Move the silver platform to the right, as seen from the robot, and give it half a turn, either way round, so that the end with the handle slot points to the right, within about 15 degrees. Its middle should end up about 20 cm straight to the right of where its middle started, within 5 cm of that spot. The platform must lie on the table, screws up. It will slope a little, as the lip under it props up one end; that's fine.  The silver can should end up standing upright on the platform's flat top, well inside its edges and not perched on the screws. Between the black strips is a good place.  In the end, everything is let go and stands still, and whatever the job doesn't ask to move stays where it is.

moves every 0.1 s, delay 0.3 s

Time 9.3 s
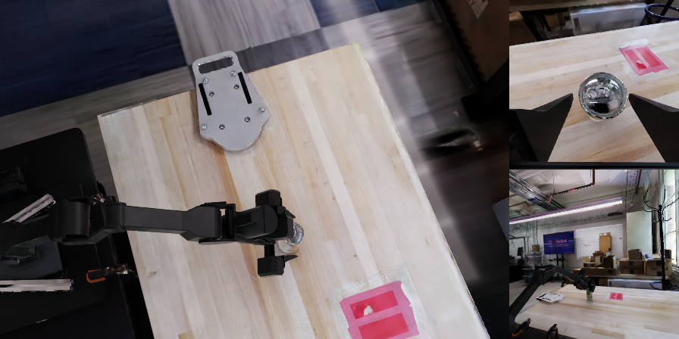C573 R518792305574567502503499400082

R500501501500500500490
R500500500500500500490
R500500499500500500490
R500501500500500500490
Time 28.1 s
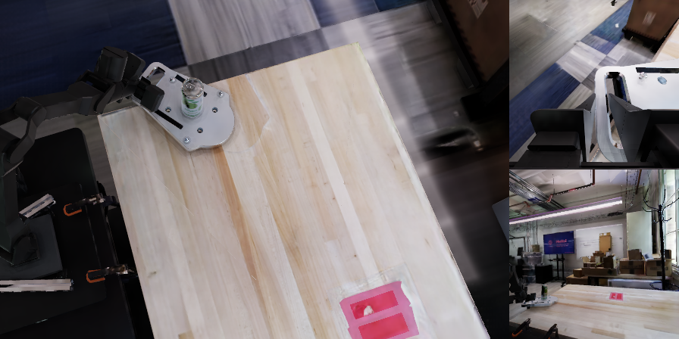C573 R422804413531574559584508446017

R487505487495493503500
R488504488496493503500
R492503492497495502500
R492505491497495503500
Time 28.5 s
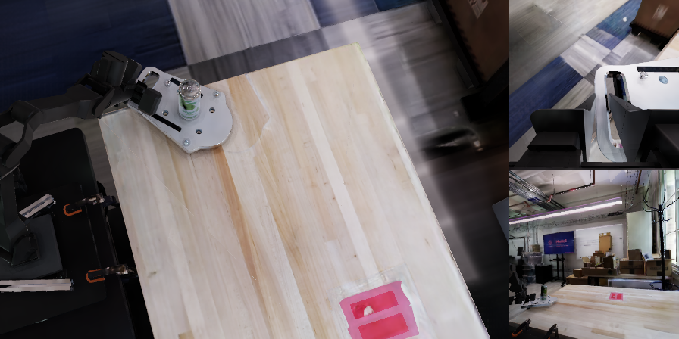C573 R418805409524578558588508453017

R490505489496494503500
R490506486495493503500
R490506485495493503500
R490505485496493503500
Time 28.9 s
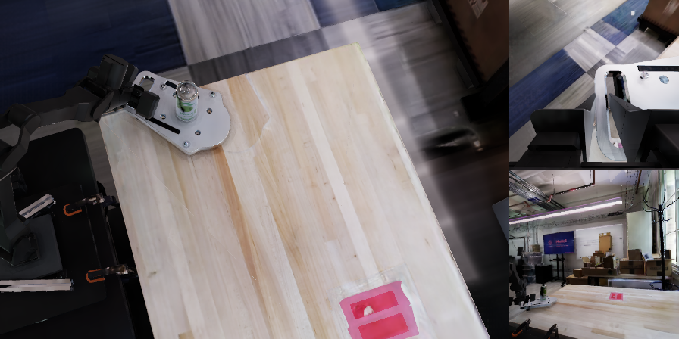C573 R416805405518580557591509459017

R492504491497495502500
R493505490496495502500
R492505487496494503500
R491505484495494503500
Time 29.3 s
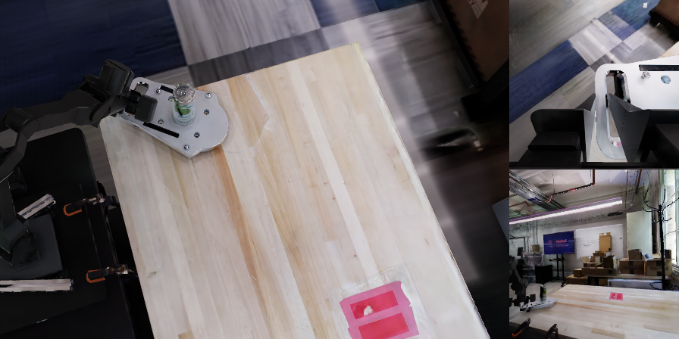C573 R413805400512583554594508467017

R491505484495494503500
R491505484495493503500
R494505489496495502500
R494506488496496502500
